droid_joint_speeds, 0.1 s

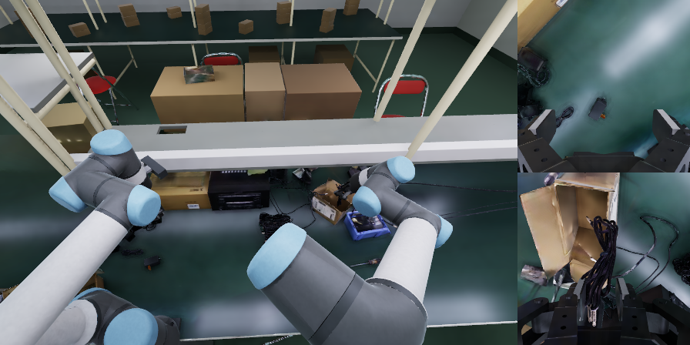R joints -227 -105 127 -118 -62 89, 439 -391 235, 41 26 -88, -69 71 -12, 26. L joints -204 -116 115 -90 -90 17, 336 288 317, 1 0 -100, -66 -75 -1, 85. Camera -96 -50 967, 66 -2 -75, -4 -100 0

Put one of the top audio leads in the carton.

[0.01, 0.01, 0.01, 0.00, -0.01, 0.00, 1.00, 0.00, 0.00, 0.00, 0.00, 0.00, 0.00, 0.00]
